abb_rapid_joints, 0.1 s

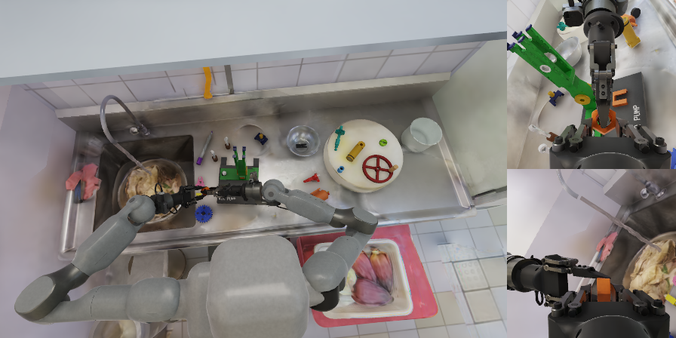R joints -26 47 -35 108 104 -23 -6, 387 156 193, 15 97 -20, 49 -25 -84, 31. L joints -12 -3 65 -121 -22 -4 30, 387 154 190, 33 -73 -60, -86 3 -51, 34. Camera 75 -44 1285, 34 -2 -94, -10 -100 -2
T_ROB_R: MoveAbsJ [-26.1,46.6,-34.8,107.8,104.4,-22.8,-5.6], vmax, fine, tool0;
T_ROB_R: g_MoveTo 30.7;
T_ROB_L: MoveAbsJ [-12.5,-3.1,64.7,-121.5,-22.2,-4.3,30.2], vmax, fine, tool0;
T_ROB_L: g_MoveTo 33.8;

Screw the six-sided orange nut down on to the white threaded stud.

T_ROB_R: MoveAbsJ [-25.9,47.7,-35.1,107.1,104.3,-22.7,-5.1], vmax, fine, tool0;
T_ROB_R: g_MoveTo 30.0;
T_ROB_L: g_MoveTo 0.0;
